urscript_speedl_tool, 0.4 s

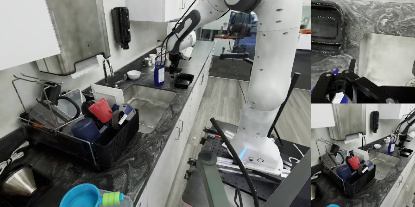R 128 428 1071, 7 98 20, -33 21 -92, 88. Camera 741, 0 53 85, 100 0 0

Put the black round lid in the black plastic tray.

speedl(in_tool([-0.029, 0.141, -0.139, -0.05, -0.12, -0.05]), a=5)
rq_move(0)
